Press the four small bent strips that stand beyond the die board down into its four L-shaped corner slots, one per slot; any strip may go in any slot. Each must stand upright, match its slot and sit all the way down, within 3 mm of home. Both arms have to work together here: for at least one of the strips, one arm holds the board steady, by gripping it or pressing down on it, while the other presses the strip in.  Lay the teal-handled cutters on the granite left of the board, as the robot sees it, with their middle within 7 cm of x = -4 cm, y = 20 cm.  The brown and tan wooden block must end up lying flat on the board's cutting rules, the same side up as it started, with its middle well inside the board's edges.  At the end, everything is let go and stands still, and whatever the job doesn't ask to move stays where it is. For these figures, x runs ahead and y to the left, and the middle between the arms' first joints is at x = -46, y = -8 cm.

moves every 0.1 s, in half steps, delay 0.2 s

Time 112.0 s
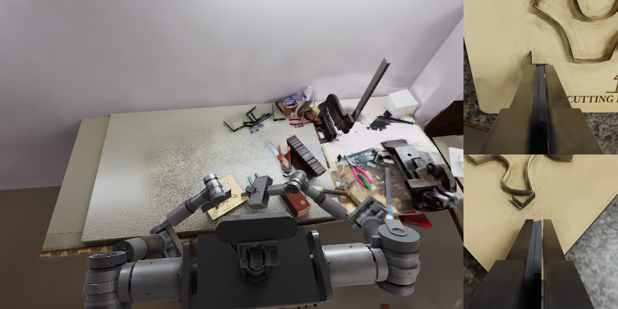C557 R500803384431570520528500596000e623766334 L469800367501600501585499552000e414765327

L500508500
L498506499
L500506500
L500508500
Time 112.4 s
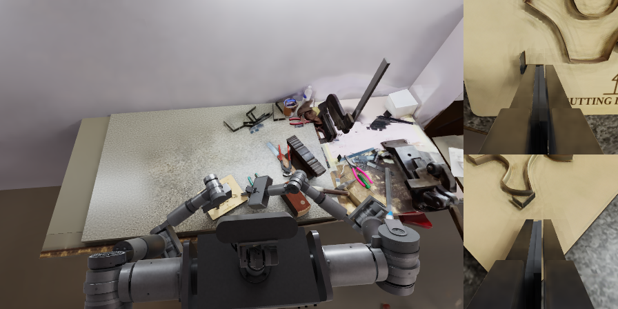C557 R500803384431570520528500596000e623766334 L470801367502600501585498553000e414766326

L500508500
L498504499
L497504500
hold
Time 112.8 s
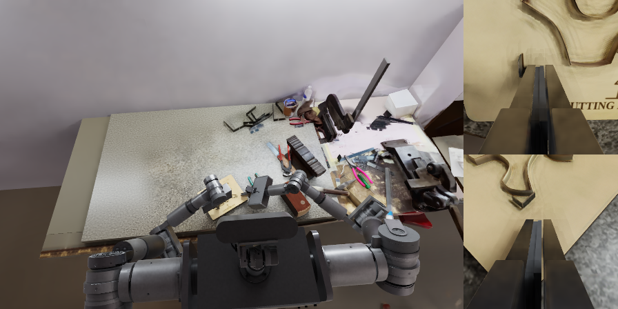C557 R500803384431570520528500596000e623766334 L470802367502600501585498553000e414766326

L500504500
hold
L498502499
L500502500
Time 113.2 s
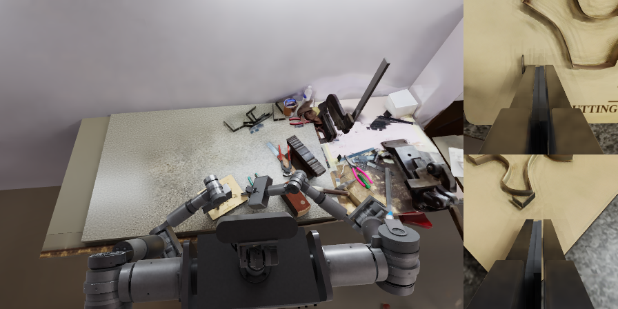C557 R500803384431570520528500596000e623766334 L470803367502600501585498553000e413766326

L500504500
hold
Le508506491
L500504500e508506491
L501504498
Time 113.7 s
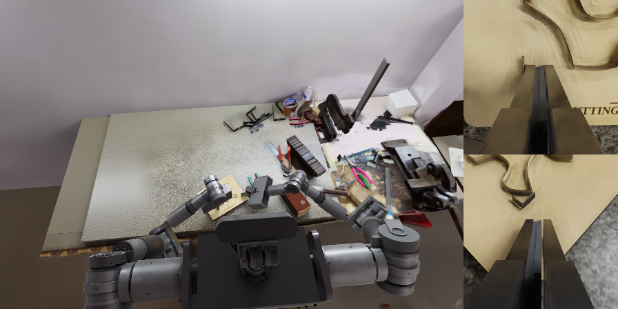C557 R500803384431570520528500596000e623766334 L469804367502600501585498552000e413766325

L498504499
L500500500
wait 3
L500490500
L500480500
L469462521500500500536
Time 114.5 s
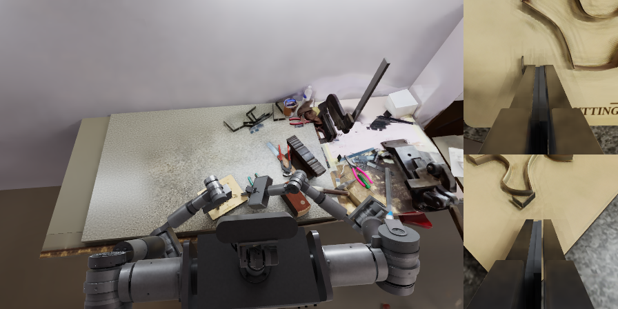C557 R500803384431570520528500596000e623766334 L469804367502600501585498552000e414767325

L438448544500500500536
L429442555503500500520
L424442554
L424442554e437456552
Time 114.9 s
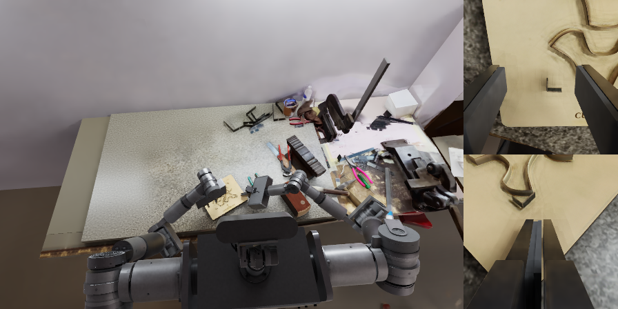C557 R500803384431570520528500596000e623766334 L461796372501600500586499552036e411763329

L426442555e431450552
L419440558
L423440556
L423440556
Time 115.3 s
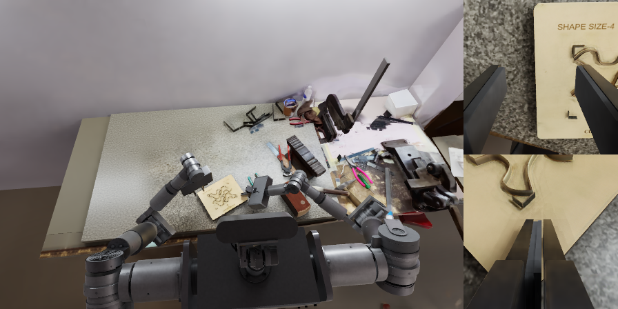C557 R500803384431570520528500596000e623766334 L446784382501600500586499551036e399755339

L424440554e435438538
L424442554e431432537
L419440555
L421440554
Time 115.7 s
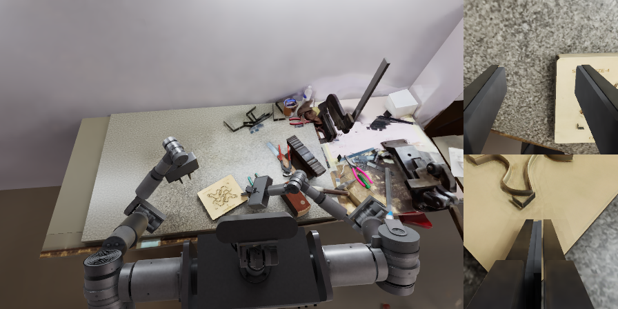C557 R500803384431570520528500596000e623766334 L431772393502600500586499551036e389745346

L423440553
L453464532e462454515
L485488511e478478505
L493498502
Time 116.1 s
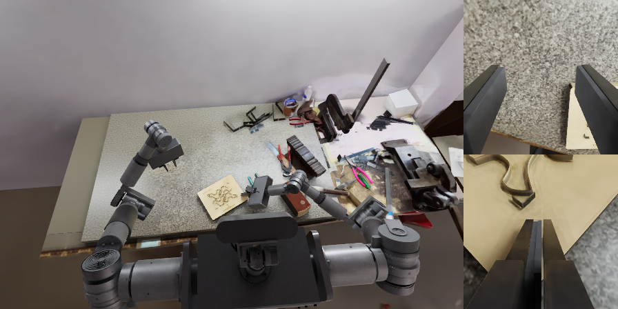C557 R500803384431570520528500596000e623766334 L416761403501600501586499552036e379733351

hold
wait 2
R500490500
R500482500
R521470509497516495540
